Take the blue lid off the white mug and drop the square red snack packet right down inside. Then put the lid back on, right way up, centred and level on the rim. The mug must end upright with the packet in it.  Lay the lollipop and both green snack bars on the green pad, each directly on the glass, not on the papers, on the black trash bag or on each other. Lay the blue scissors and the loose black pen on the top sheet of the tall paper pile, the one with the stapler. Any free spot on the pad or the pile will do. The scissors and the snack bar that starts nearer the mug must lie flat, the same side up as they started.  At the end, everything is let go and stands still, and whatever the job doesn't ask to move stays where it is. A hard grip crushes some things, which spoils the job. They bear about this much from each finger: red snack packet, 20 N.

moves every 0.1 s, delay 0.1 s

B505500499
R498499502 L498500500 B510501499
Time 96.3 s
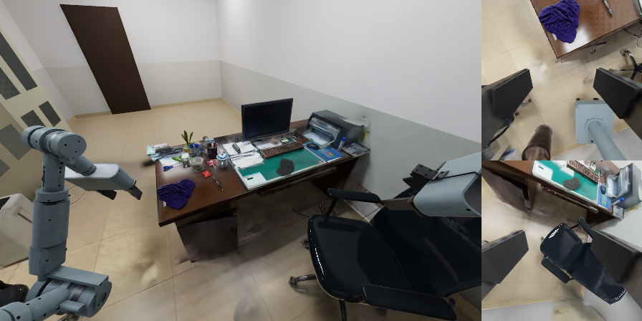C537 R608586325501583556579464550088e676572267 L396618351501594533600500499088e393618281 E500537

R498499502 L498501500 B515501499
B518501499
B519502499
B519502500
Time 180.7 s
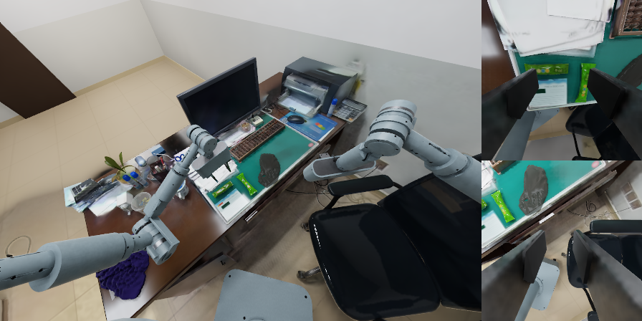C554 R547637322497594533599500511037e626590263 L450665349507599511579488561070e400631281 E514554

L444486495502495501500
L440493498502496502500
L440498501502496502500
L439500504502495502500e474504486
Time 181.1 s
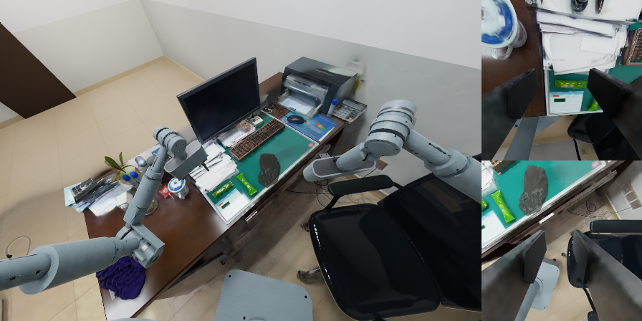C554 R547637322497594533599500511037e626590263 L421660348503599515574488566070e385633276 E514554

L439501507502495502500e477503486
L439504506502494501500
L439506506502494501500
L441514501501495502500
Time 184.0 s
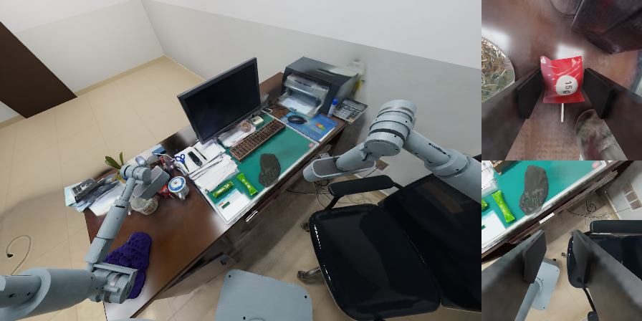C554 R547637322497594533599500511037e626590263 L366697349494598521562487577056e364639247 E514554

L500500500500500500490
L500500500500500500490
L500486500
L500472500
L500456501
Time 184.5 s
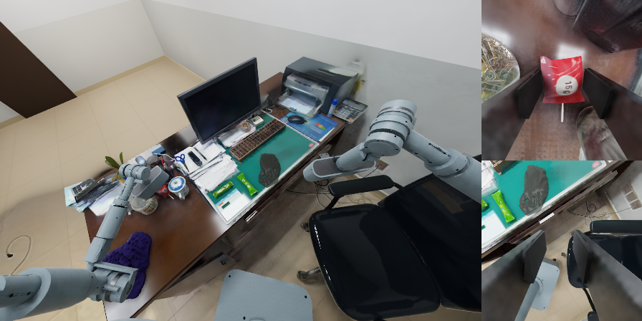C554 R547637322497594533599500511037e626590263 L366692348494598520563488577056e364638250 E514554

L500444501
L500439503
L500438504
L509443507501501500490e511492534
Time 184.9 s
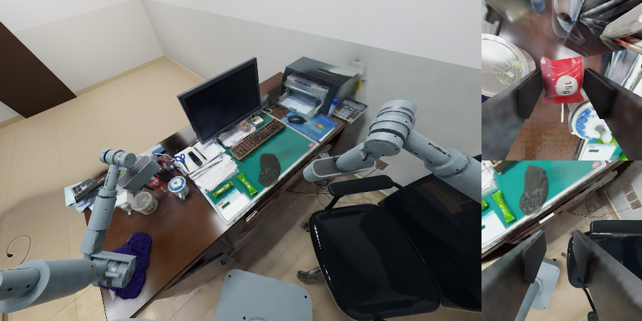C554 R547637322497594533599500511037e626590263 L366667347494598520563488577056e364635259 E514554

L517450509501502500490e518492537
L535466514501507499490
L548480519501511500490
L555492519500511500490
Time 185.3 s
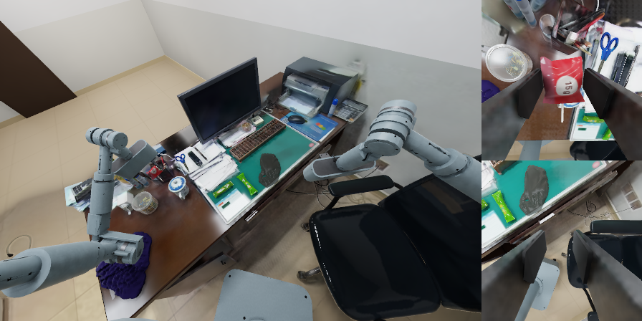C554 R547637322497594533599500511037e626590263 L380651353496598521570487571056e371632272 E514554

L558498518500511500490
L560499516500512500490e534498518
L560499514500511500490e536497517
L562500513500511499490
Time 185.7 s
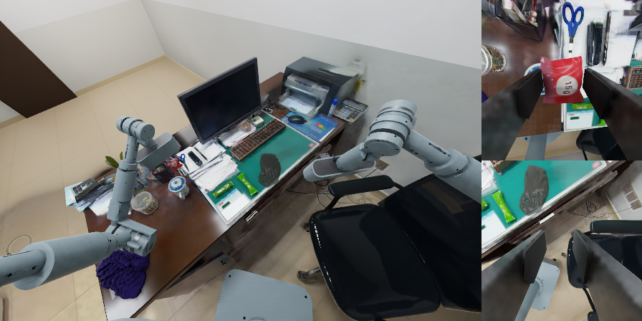C554 R547637322497594533599500511037e626590263 L405651359499598521581488558056e382630281 E514554

L561499512500511500490
L560499512500511500490
L561499513501512500490
L560500514500512500490
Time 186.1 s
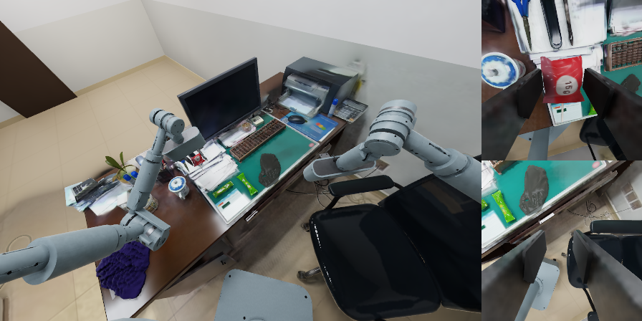C554 R547637322497594533599500511037e626590263 L432651365503598521589487543056e395626288 E514554

L559501515500511500490
L557510514500511500490
L556519513500512500490e530490507
L549530512500512500490e525493504
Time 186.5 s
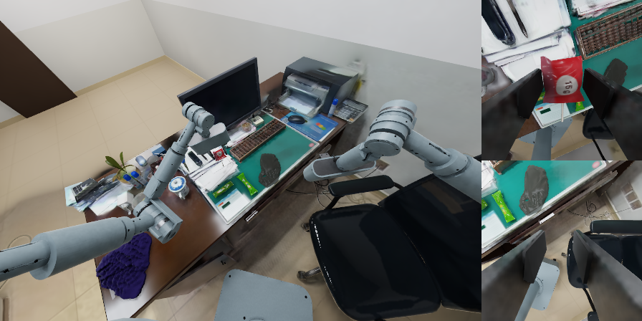C554 R547637322497594533599500511037e626590263 L457655371507598521595487527056e406621293 E514554

L545539510499511500490
L541543509499511501490
L540544509500511501490
L536541508500511500490
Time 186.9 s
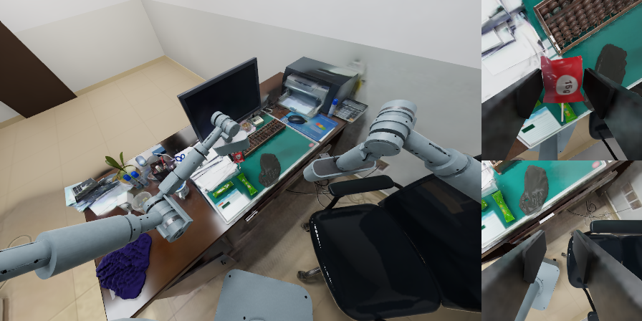C554 R547637322497594533599500511037e626590263 L476673377511597520599487510056e415618295 E514554

L531539506499510500490
L518533504499505501490
L507526501
L502521500
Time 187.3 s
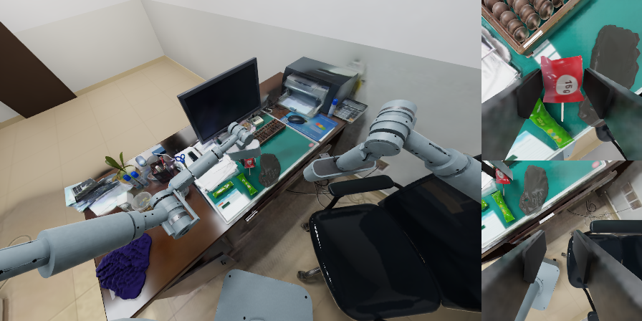C554 R547637322497594533599500511037e626590263 L485687378512598517599487501056e420615296 E514554

L500517500e496500502
L500509500e494500503
hold
hold
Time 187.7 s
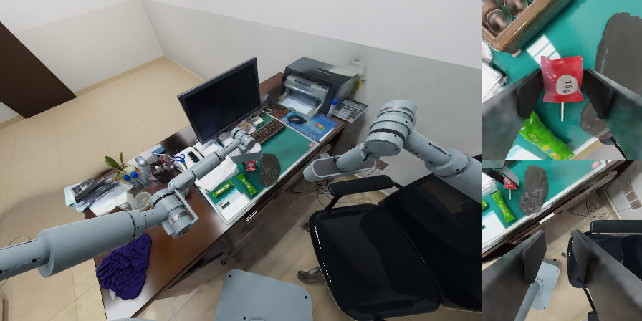C554 R547637322497594533599500511037e626590263 L486692378512598517599487500056e421614297 E514554

hold
hold
L500499500500500500514
L500500500500500500514
L500500500500500500505
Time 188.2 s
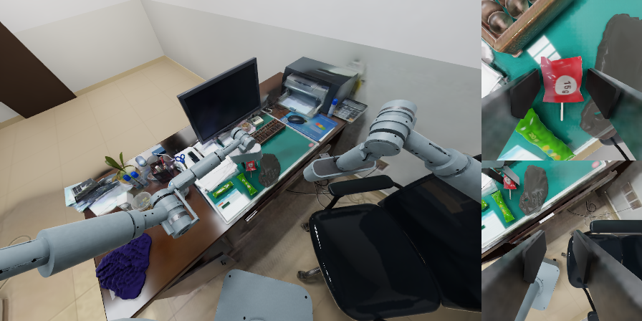C554 R547637322497594533599500511037e626590263 L486692378512598517599487500070e421614297 E514554

hold
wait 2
L500487500
L500474500
L499459499
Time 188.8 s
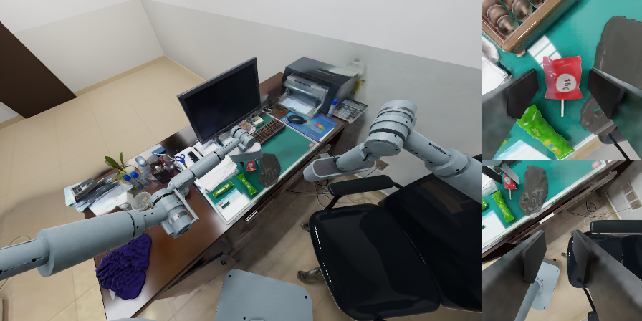C554 R547637322497594533599500511037e626590263 L486687378512598517599488500070e420614298 E514554

L497448497
L494446495
L493446494
L494460494
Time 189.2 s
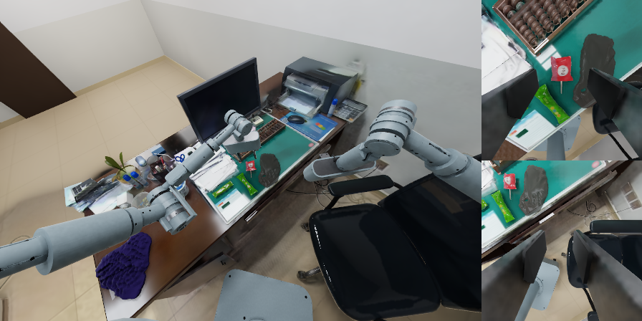C554 R547637322497594533599500511037e626590263 L483667375511598517599488500070e418613299 E514554

L497471496
L499486499
L500497501
hold
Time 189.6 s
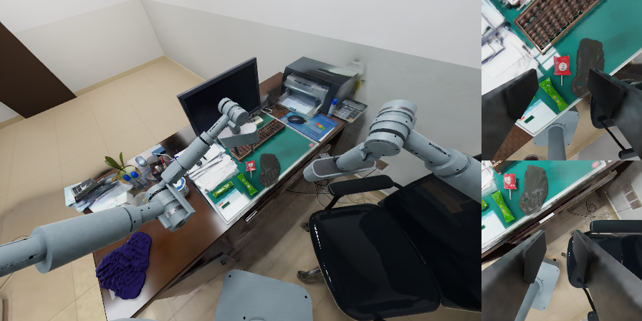C554 R547637322497594533599500511037e626590263 L482657374512598518599488500070e417611300 E514554

hold
hold
hold
hold
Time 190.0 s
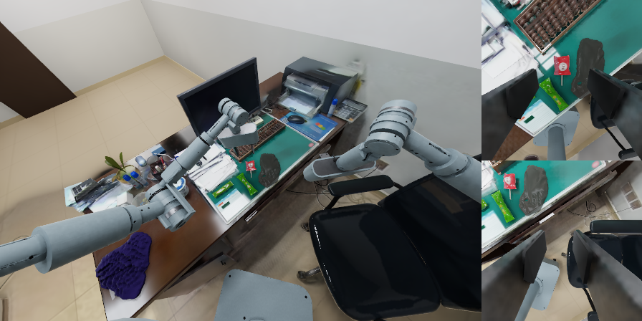C554 R547637322497594533599500511037e626590263 L482657374512598518599488500070e417611300 E514554

hold
hold
hold
hold
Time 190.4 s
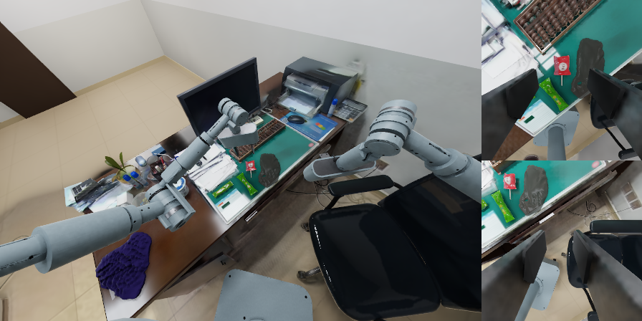C554 R547637322497594533599500511037e626590263 L482657374512598518599488500070e417611301 E514554

hold
hold
hold
hold
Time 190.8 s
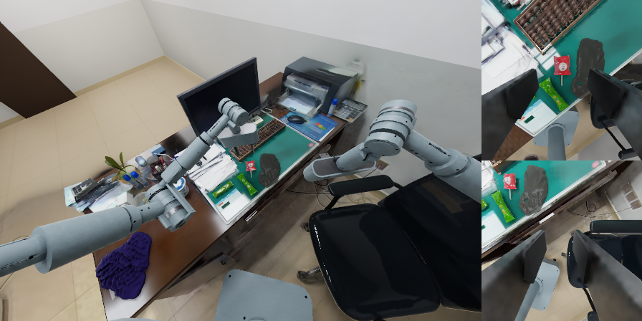C554 R547637322497594533599500511037e626590263 L482657374512598518599488500070e417611301 E514554

done
